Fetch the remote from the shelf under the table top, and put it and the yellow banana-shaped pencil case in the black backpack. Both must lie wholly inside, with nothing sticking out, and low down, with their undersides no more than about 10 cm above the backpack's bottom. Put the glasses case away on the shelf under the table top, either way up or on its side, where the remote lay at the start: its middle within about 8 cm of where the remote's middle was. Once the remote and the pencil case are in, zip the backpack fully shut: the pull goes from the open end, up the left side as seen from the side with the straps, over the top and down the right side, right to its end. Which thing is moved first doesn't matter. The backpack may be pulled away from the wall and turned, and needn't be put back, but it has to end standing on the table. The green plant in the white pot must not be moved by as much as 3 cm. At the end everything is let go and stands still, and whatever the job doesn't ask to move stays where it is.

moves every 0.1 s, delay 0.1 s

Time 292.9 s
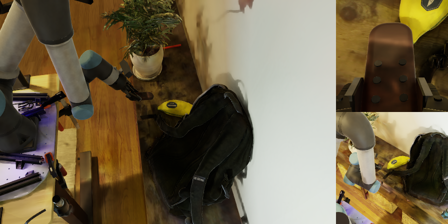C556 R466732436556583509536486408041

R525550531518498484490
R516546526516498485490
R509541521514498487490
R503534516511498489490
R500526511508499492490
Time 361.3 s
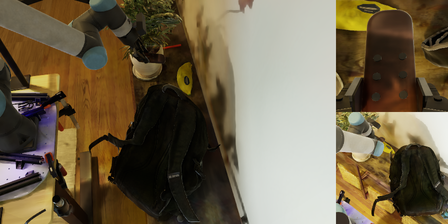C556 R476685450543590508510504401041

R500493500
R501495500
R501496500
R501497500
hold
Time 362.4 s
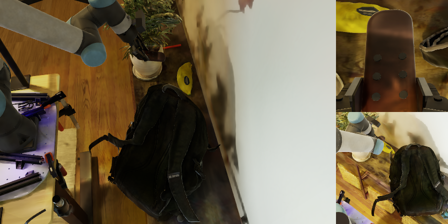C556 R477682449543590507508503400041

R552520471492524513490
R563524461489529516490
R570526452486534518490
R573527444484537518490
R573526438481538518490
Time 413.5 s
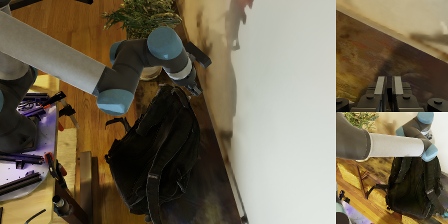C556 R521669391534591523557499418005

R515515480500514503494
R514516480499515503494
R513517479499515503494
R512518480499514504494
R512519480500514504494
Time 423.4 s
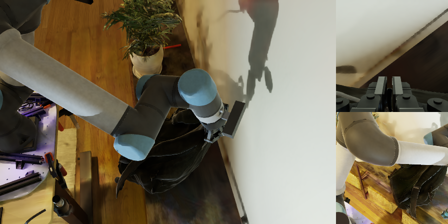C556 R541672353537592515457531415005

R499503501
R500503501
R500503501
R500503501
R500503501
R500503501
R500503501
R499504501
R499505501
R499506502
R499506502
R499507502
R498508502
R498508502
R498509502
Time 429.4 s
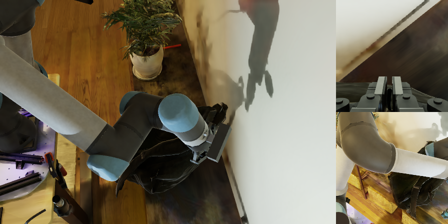C556 R531677339537592514457531415005

R497507500
R498506501
R498506502
R499506502
R499505502
R499505502
R499505502
R499505503
R499505503
R499505503
R499505503
R499505503
R500505503
R496508498501504503495
R493511494503509505495
R489514490504513507495
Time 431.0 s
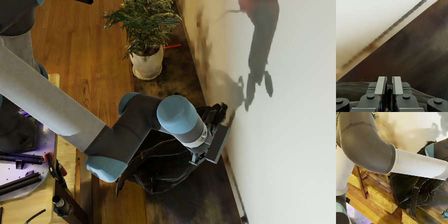C556 R530677338536592514455531416005

R489513491504512507495
R488515490504514508495
R487515489504515509495
R486517487504516510495
R488515490504513508495
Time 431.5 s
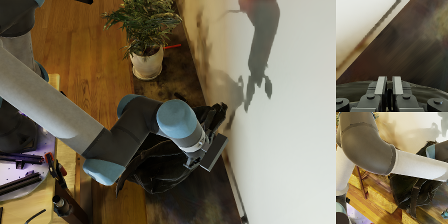C556 R526680335532594513442530425005

R488515490504514508495
R488515490504515508495
R487516489504516509495
R489514490504514508495
R489514491503513508495
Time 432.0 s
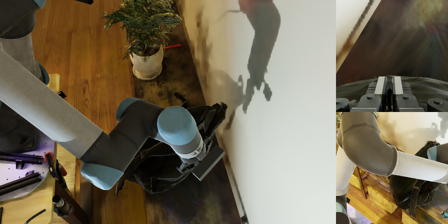C556 R522684331526596512428528436005

R490514491503513508495
R491513492503512508495
R491512492502512507495
R492511493502511507495
R495509494501508505495
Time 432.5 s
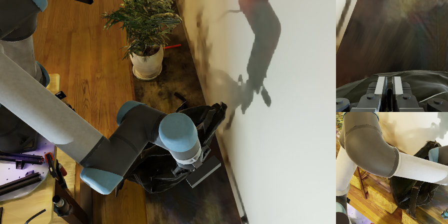C556 R519687329520597512420524445005

R496508495501508505495
R496507495501507505495
R496507495501507505495
R496507495501507505495
R496507495500507505495
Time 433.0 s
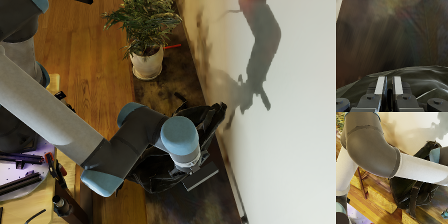C556 R517689328516598512414520452005

R497507495500506504495
R497506496500506504495
R498505496500505503495
R498505496500505503495
R499504496500504503495
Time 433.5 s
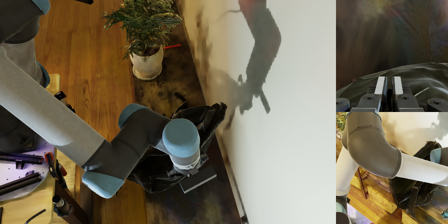C556 R515690327513599512411516458005

R500504497500503502495
R500503497500503502495
R500503497500503502495
R500503497500503502495
R500504497500504502495
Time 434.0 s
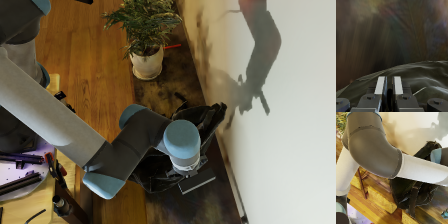C556 R514691327511599511409514461005

R500504497500504502495
R500504497500504502495
R500504497500503502495
R499504497500503503495
R499504497500503503495
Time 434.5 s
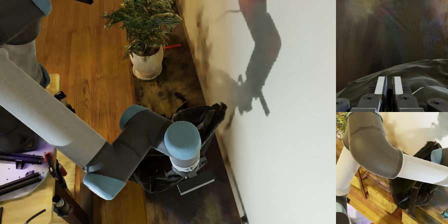C556 R513692326509599511407512464005

R500503497500503502495
R501502497
R501502497
R502501498
R502501498
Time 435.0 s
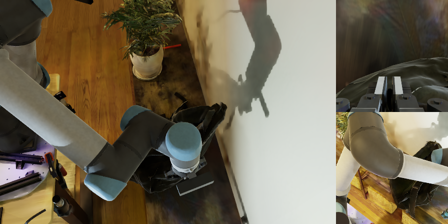C556 R513693326507599512406511466005

R502501498
R502500498
R502500499
hold
hold
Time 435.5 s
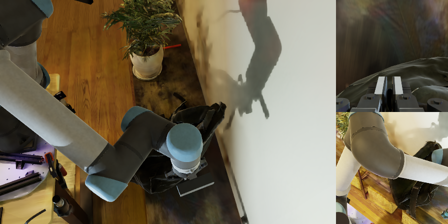C556 R513693325507599511406511467005

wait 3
R496503498500504503495
R491507496501508506495
R487511494501513509495
R488511495501512508495
R487513495501513509495
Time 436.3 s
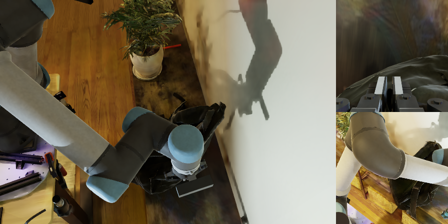C556 R512694325504599511404507472005

R486515495501514509495
R485517494501515510495
R486516495501513509495
R486517495501514509495
R486518496501514509495
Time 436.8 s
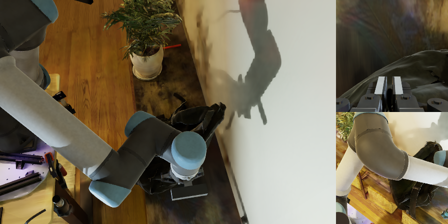C556 R508698323497599512401499486005

R485520496501515510495
R486519496501514509495
R487520496501512508495
R488520497501510506495
R489520497501508505495
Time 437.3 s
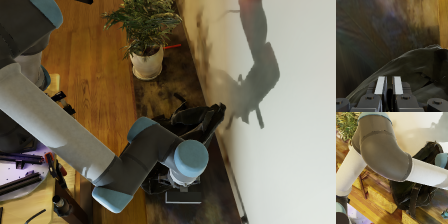C556 R505704322490599513400490500005

R489520497500506504495
R489519498500505503495
R491516499500504502495
R492515499501503502495
R492514499
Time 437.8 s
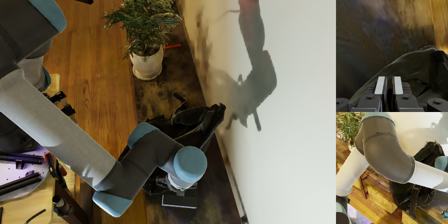C556 R503708321488598514401487506005

R492514500
R493514500
R493514500
R493513500
R494512500500501501495
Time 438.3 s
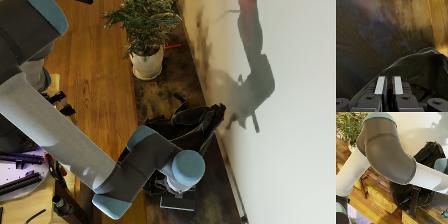C556 R502711321488598514401486507005

R494511500
R494511500
R494510501
R494509501
R495508501
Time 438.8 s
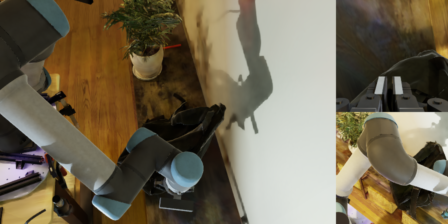C556 R501714321488598514401487508005

R494508501501501501495
R494509502
R493510502
R493511502
R492511503
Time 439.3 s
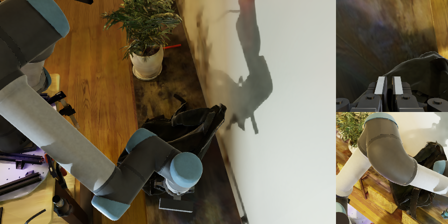C556 R501714320489598513401488508005

R492512503
R491513504
R491513504
R490514505502501502495
R490514505502501502495
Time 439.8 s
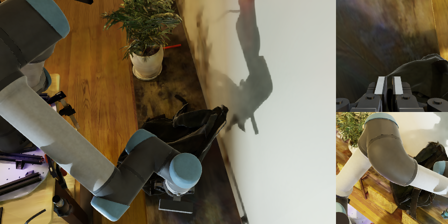C556 R502714319490599513401488509005

R490514506502501503495
R490514506502501503495
R490513507502501503495
R490513507502500503495
R490513507502500503495
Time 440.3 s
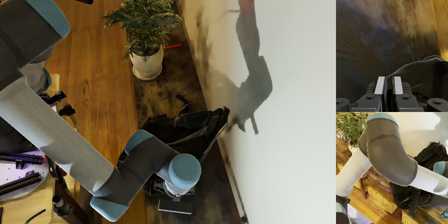C556 R502715319490599513401489509005

R490513507502500503495
R490513507502500503495
R490513507503500503495
R490513507503500503495
R490513507503500503495
R490513507502500503495
R490513507502500503495
R490513507502500503495
R490513507502500503495
R490513508502500503495
R490513508502500503495
R494509505502500503516
R497505502502500503516
R500503500502500503516
R501497499502500503525
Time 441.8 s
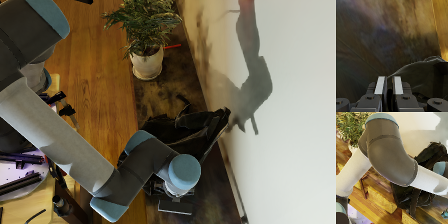C556 R502715319490599513401488510014

R502491498502500502516
R503486497502500502508
R503482497501500501521
R504479496501500501514
R504477496501500500513
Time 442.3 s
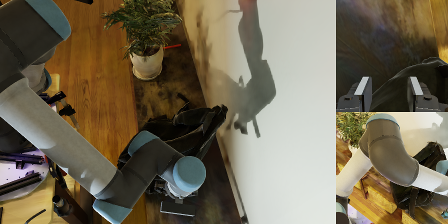C556 R503712318488598515401486509029

R505475495501500500513
R505476496
R505476495500500500526
R505475496500500500525
R505475495500500500525
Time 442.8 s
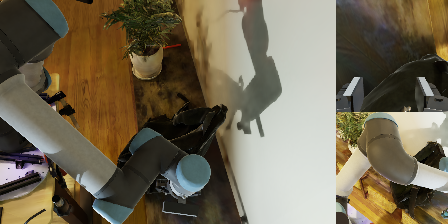C556 R504706316487598515401486509043

R505474495500500500525
R505475495500500500513
R503480496
R502485498
R501490499
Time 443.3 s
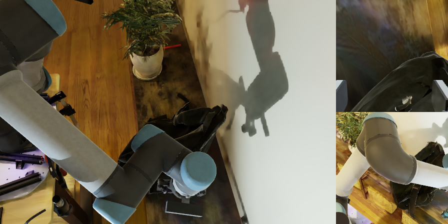C556 R506700315487598515401486509068

R500494500
R500495500
R499497500
R499498500
hold
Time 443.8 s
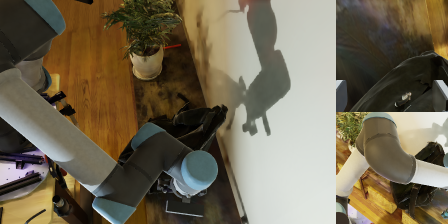C556 R506698315487598515401486509068

hold
hold
hold
hold
hold
